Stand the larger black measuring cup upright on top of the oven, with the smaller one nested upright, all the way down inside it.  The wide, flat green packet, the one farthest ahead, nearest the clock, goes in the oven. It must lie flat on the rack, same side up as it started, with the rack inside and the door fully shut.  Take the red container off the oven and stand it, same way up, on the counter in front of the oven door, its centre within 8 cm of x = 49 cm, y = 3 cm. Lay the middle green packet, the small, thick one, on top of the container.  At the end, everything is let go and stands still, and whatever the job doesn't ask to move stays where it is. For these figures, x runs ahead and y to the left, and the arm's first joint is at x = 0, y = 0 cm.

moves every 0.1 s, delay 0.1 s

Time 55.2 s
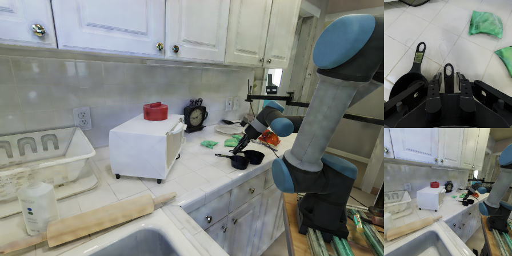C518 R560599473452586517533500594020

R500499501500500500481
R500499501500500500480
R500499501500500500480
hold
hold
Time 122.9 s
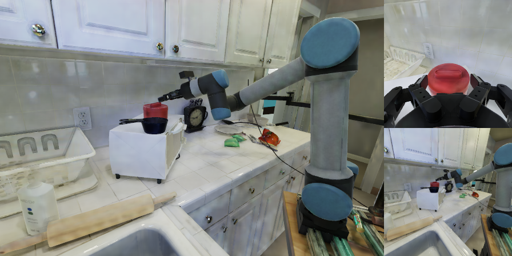C518 R465536470416538539543500591085

R491504503500501500500
R491504503
R489504504
R490504503
R492503503
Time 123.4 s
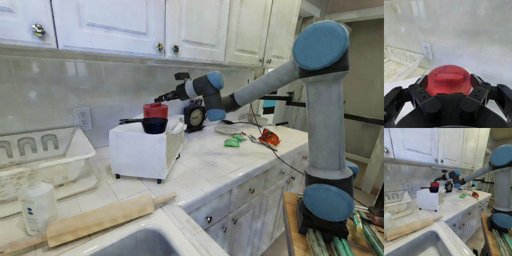C518 R461537472417538540543500590085

R493503502500501500500
R493503502
R493503502
R494503502
R496502501
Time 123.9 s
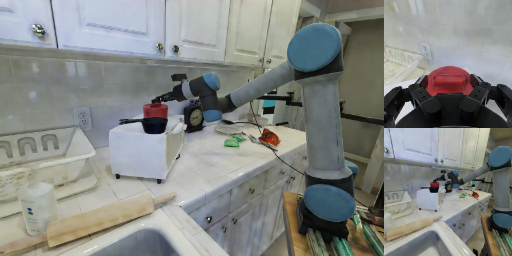C518 R458539473417538541544500590085

R496502501
R496502501
R496503501
R497503501
R497502501
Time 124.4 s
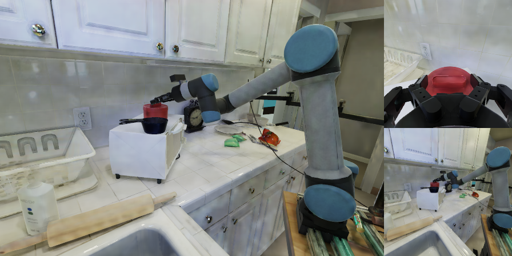C518 R457540474417538541544500590085

R497502501
R497502501
R497502501
R497502500
R497502500
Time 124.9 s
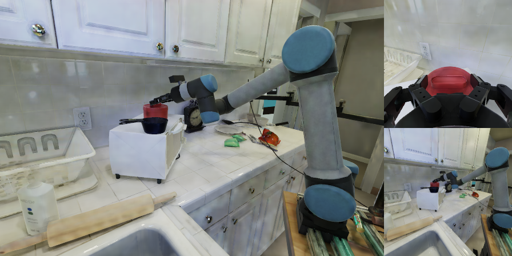C518 R456540474417538541544500590085

R497502500
R497501501
R497502501
R497502501
R498502500
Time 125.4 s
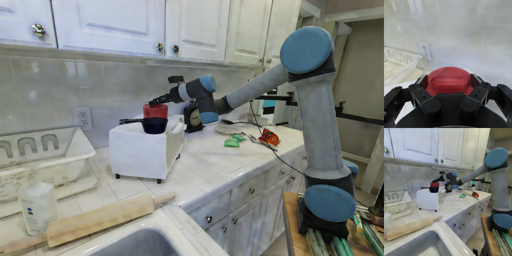C518 R455541475417538541544500590085

R498501500500500500471
R499501500500500500471
R499501500500500500471
R499501500500500500485
R499501500500500500485
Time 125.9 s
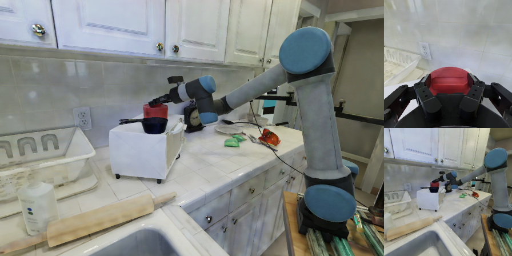C518 R455541475417538541544500590071

R499501500500500500485
hold
hold
R506487499
R512474498
R511476498
R505489499
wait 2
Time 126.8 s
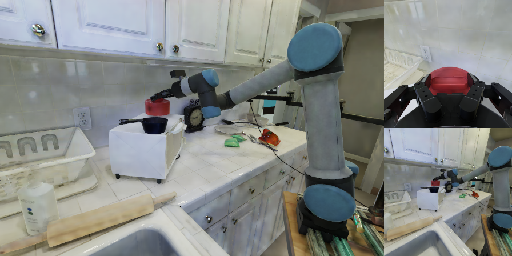C518 R457535474417538541544500590071

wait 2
R509498502
R530496507500498498490
R559494511500495496490
R584493508500492496490
R598495498500490497490
R600498485500490499490
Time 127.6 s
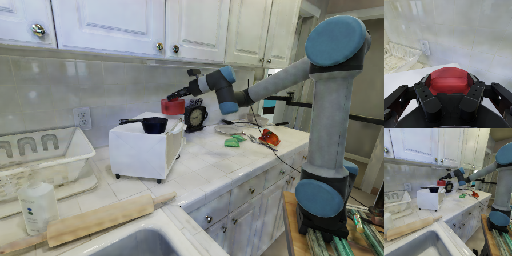C518 R484533476416542533536499593071

R591502475500491502490
R575504470500493504490
R555505472500495505490
R533503480500497503490
R514502491
